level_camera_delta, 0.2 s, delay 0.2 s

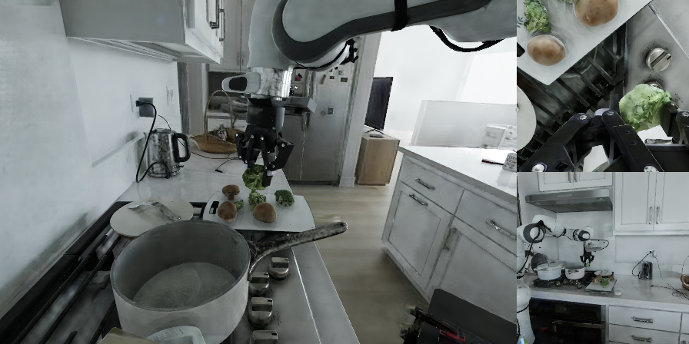R 11 202 497, -4 100 -8, 76 -2 -65, 37. Camera 408, 2 35 94, 100 -5 0

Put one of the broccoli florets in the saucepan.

R460498432493481505479
